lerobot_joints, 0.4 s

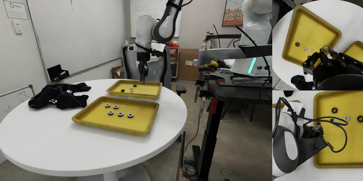R joints 0 37 6 -123 -10 161 -13, 549 72 97, 1 1 -100, -46 89 0, 25. Camera 403 872 342, 21 -91 -36, -97 -22 -1
{"j1.pos": 0.0, "j2.pos": 36.7, "j3.pos": 6.1, "j4.pos": -123.4, "j5.pos": -10.2, "j6.pos": 160.5, "j7.pos": -12.5, "grip.pos": 30}

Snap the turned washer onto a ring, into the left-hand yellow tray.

{"j1.pos": 7.7, "j2.pos": 41.6, "j3.pos": 5.8, "j4.pos": -114.8, "j5.pos": -10.2, "j6.pos": 156.5, "j7.pos": -5.0, "grip.pos": 0}
